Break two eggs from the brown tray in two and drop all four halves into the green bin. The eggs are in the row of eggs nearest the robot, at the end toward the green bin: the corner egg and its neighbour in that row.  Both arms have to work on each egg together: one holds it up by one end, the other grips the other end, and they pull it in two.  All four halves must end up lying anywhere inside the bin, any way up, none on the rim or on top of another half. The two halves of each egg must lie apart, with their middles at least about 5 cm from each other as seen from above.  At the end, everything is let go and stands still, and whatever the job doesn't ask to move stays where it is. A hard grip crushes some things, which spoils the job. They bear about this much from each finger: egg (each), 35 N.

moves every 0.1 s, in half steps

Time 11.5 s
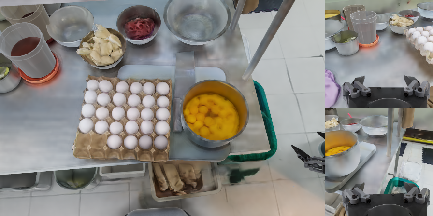C568 R602686297466559573590499543090e606654156 L377684282525558577595500469090e391653141

L519494512500506498460
L537488523502512498460
L571480543504520497468e456462525
L594474555504526497487e441448539
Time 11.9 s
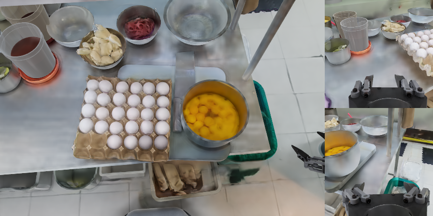C568 R602686297466559573590499543090e606654156 L387680288534555576591499460049e385650146

L609476559502532498500
L615468563502534496500
L621468562502534496500e422462587
L622468558504534499500e425454595
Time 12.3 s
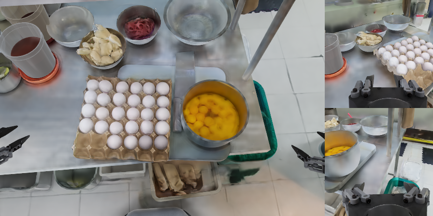C568 R602686297466559573590499543090e606654156 L410674301552553567580498440047e371643161

L625474548502536500500
L627472547500536500500
L626474537500536502500
L630474527499536506500
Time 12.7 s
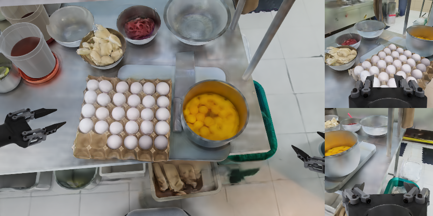C568 R602686297466559573590499543090e606654156 L437669309567553551561498421047e359637186

L634482511495536509500
L635486501494538513500
L633500487491538521500
L628512476490536527500
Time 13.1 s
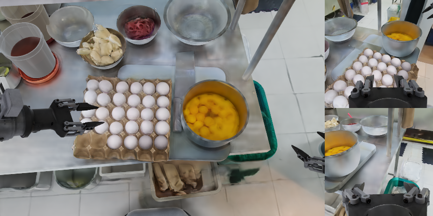C568 R602686297466559573590499543090e606654156 L464668308571564529539498408047e357627215

L612532464489534539500
L584558456487530553500
L550568460489522557500
L525566465491516553500
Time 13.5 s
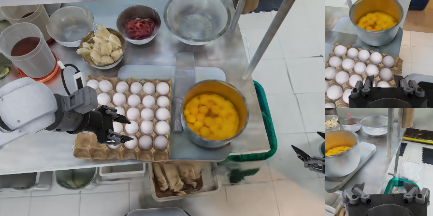C568 R602686297466559573590499543090e606654156 L481679299550586509520499402047e371594241

L507548479495508538500e609372546
L502532488498506528500e585414527
L496516498500502514500
L498504502
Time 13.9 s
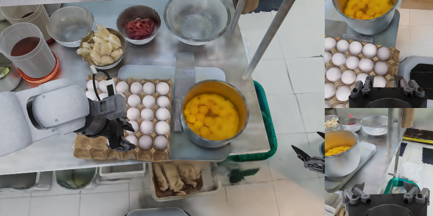C568 R602686297466559573590499543090e606654156 L482685296536593506516500401047e386578248

L498500504
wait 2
L505520507
L515540510
L524564505e549486545
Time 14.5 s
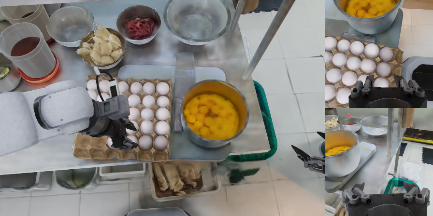C568 R602686297466559573590499543090e606654156 L484689298536593507517501401047e388579251

L528572506e562482550
L514560502
L510542499
L510528499e544480516
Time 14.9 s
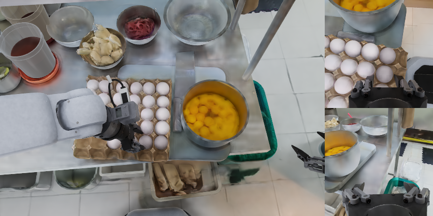C568 R602686297466559573590499543090e606654156 L488700299536593507517501401047e396577258

L510526499e553470511
L500514502500500502460
L498506502500500500460
L500500500500500500460
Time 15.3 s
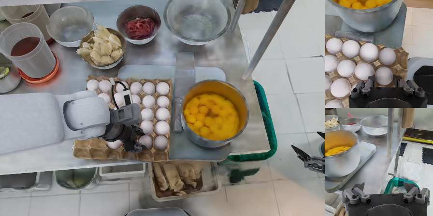C568 R602686297466559573590499543090e606654156 L489702299536593506517500401041e402574259

L500500500500500500460
L500500500500500500460
hold
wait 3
R496476499510494501467 L500482500
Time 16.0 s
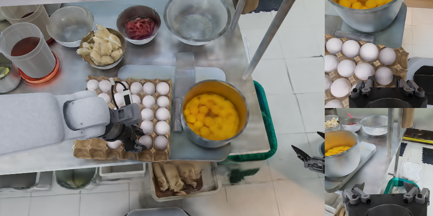C568 R602685297465558574590499544086e606655155 L488702299536593506517500401041e402573258

R492452501520488501467 L500462500
R486416502538480503477e485508488 L502434502e517454450
R471390504552472503493e488522496 L504416502e522442436
R440404512552472503500 L501388510507488493490
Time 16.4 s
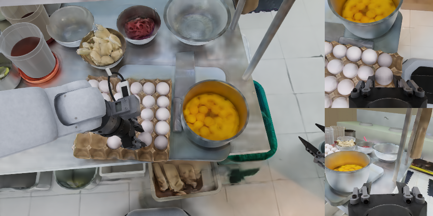C568 R596667298451535580581485556058e604658155 L489688298537593507518500402041e404565249

R404418524552472505500 L503366510510474485490
R367456531542474503500 L544370516513464477490e497460401
R356484536534480502500 L582386525515458474490e538450422
R353496531528480504500 L609428532514466482490
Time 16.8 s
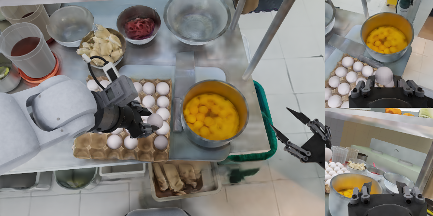C568 R571659305438510578572469561058e604668159 L500664303547585526545502411041e406557233

R361498530526482503500 L626458537512472485490
R396500521518486502500 L638476538508478485490
R428498513512490502500 L640482540508478485490
R467498508506496501500 L634484540508480487490e573512578
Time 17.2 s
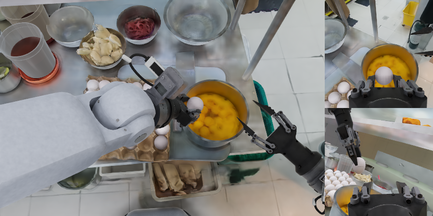C568 R553659309432501574568462563058e606672165 L526659312548577541562503421041e426552239

R486498500 L627486533507482489490e555528588
L600488519502488488490
L571492509501494492490
L533494508502496496490e504518533
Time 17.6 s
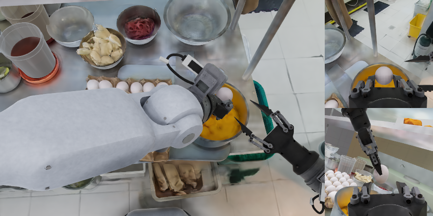C568 R552659309432501573568462563058e607672165 L543657317549573548569502427041e435555249

L514498500e488516529
L507500495
L504498497
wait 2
R484502518
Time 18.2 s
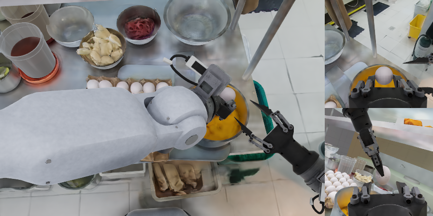C568 R552659310432500574568462563058e607672166 L544657317549573547569501427041e434557253

R469504536
R459504539
R459504539
R466504530
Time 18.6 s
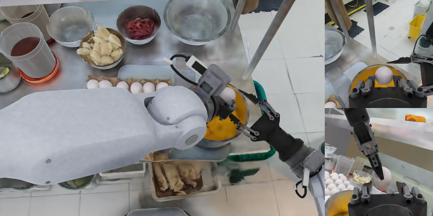C568 R545659318432500574568462563058e613672174 L544657317549573547569501427041e434557253

R473502523
R486502512500498500460
R494502503500498500460
R502504500498500500460
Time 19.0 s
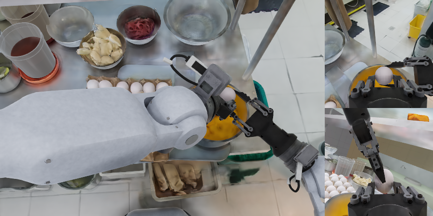C568 R542659320432500573567462563041e616671178 L544657317549573547569501427041e434557253

R502504500498500498461
R502502500500500498461
R502504500500500500461
R500504500
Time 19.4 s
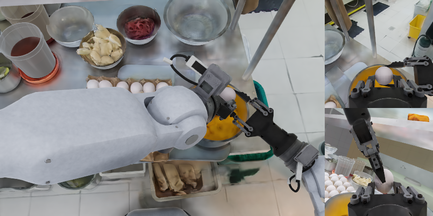C568 R542659320432500573567461563041e616671178 L544657317549573547569501427041e434557253

hold
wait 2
R502506502 L498496500
R504508502 L496492498
R506510503 L496488498e464524530
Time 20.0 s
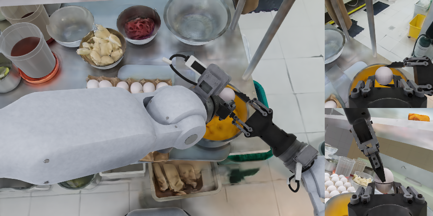C568 R542660320431500573567462563041e616671178 L543657317549573547569501427041e433558253

R507512505 L496484498e457532539
R509516507 L499480494
R503512504 L499478490
R501506504 L497484496e476516515
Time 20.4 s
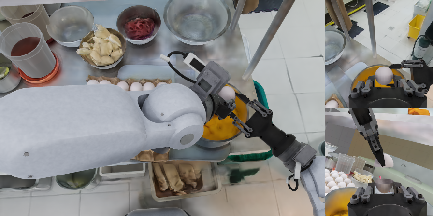C568 R543663320432501573567462564041e616671178 L543653316549573547568501427041e427561256

R500496502 L498492500e481518520
R500492502 L502502496
R500492502
R500492500
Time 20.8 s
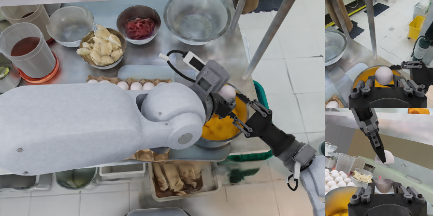C568 R543664321432501573567463564041e616671178 L542652316549573547569501427041e425563259

R500492500
R500494500
R500496500
hold
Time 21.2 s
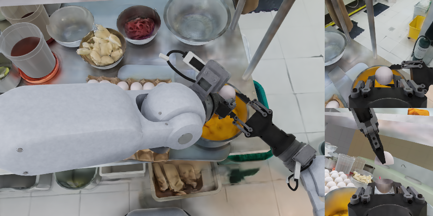C568 R543663321432500573567462563041e616671178 L542652316549573547569501427041e425563259

R516498484
R532498468
R575502463494504499490
R609504468490506499490
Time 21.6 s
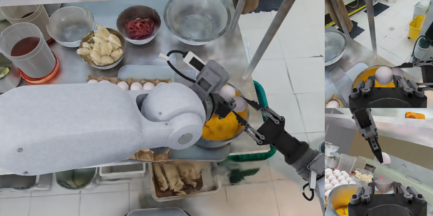C568 R553662314431502573567463564041e612671172 L542652316549573547569501427041e425563259

R634506509486512500490
R639506546482516500490
R635506562480516499490
R633504564482514500490
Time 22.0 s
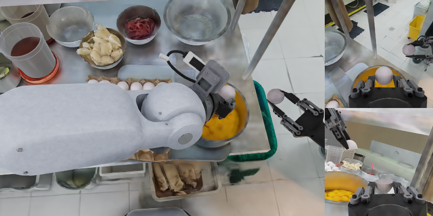C568 R579664323438511578573471562041e617666176 L542652316549573547569501427041e425563259

R630516571480514499490
R629524579480516499490
R612542585478516499490
R599560591478516501490
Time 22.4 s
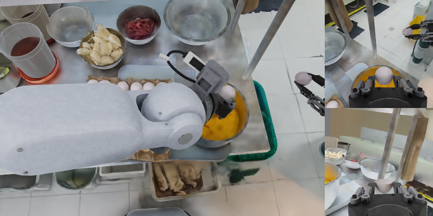C568 R602669339447523581579479558041e626657190 L542652316549573547569501427041e425563259

R576578597478516501490
R562592599478514499490
R536604593478512499490
R526612594480512499490
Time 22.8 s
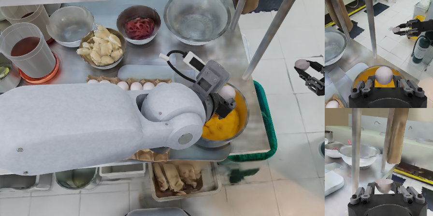C568 R611685360454533583585487552041e632641212 L542652316549573547569501427041e425563259

R513622588480512497490
R509630584478512495490
R504636579476510495490
R504636579478510495490
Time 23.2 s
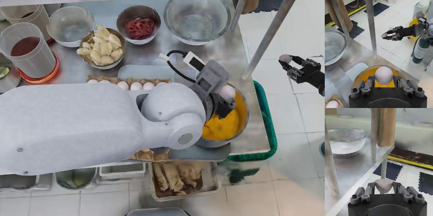C568 R612705377460542582588492547041e629622242 L542652316549573547569501427041e425563259

R496632578482510496490
R488628577484508498490
R473628567484508498490
R468626560486510498490
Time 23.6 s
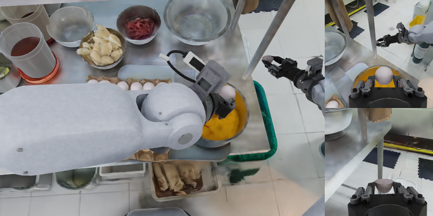C568 R607733395466552578591497541041e615634270 L542652316549573547569501427041e425563259

R458618547488508498490
R455610537490506499490
R467580522492504499490
R478556511
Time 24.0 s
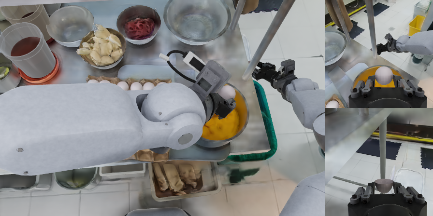C568 R597751401469557576592499538041e604647280 L542652316549573547569501427041e425563259

R497524506
R500510500e491500509
Re495492507
hold
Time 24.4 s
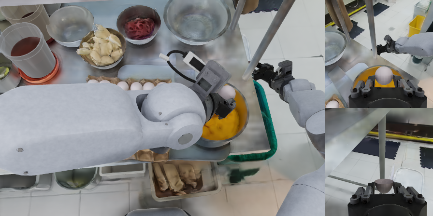C568 R597753402470557576593499537041e602648281 L542652316549573547569501427041e425563259

hold
R500502500500500500518
R500502498500500500518
R500502498500500500516
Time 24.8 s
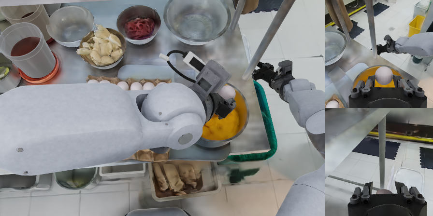C568 R597753402470557576593499538052e602648281 L542652316549573547569501427041e425563259

R500502498498502500506
hold
hold
hold
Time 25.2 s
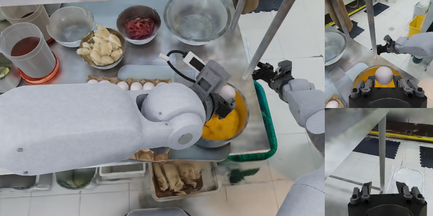C568 R597753402470558576593499537057e602648281 L542652316549573547569501427041e425563259

hold
R513480494502498500500
R526462489
R545428478506496499500
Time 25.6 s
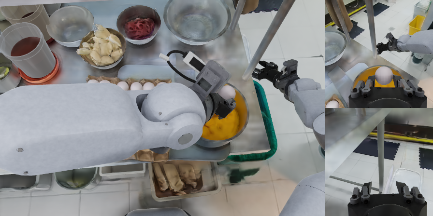C568 R601748400469557576592499538057e606643278 L542652316549573547569501427041e425563259

R549404466510494499500
R551386450512494502500
R538384440512492502500
R523382428512490502500
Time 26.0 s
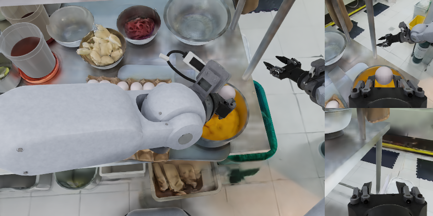C568 R611726390466551579590494543057e618629264 L542652316549573547569501427041e425563259

R514384421514490502500
R505386416516490504500
R497390413516490504500
R493388410516490504500
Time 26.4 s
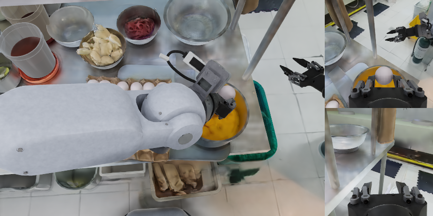C568 R614704371460543581587490548057e630626236 L542652316549573547569501427041e425563259

R491384412518490504500e535626305
R485380413520488505500
R484368417524490505500
R471370416526490503500
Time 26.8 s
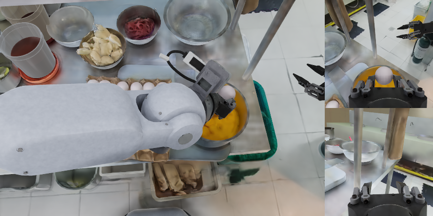C568 R613686354454535581583487553057e631650205 L542652316549573547569501427041e425563259

R459386408524488501500
R440408403520486501500
R429418406520488499500
R411434408520486499500
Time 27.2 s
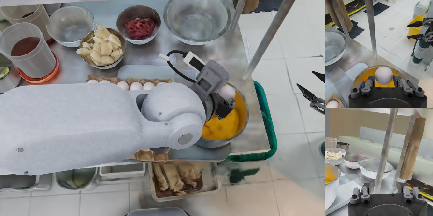C568 R600665333445521581578478558057e622666186 L542652316549573547569501427041e425563259

R399444408520486499500
R388458415520486499500
R379466420520486499500
R377474424518486500500
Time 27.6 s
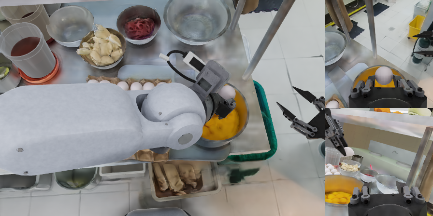C568 R578657316438509578573469562057e611675173 L542652316549573547569501427041e425563259

R377474424518488500500
R372478447516488498500
R365480468514488498500
R388488510508492499500
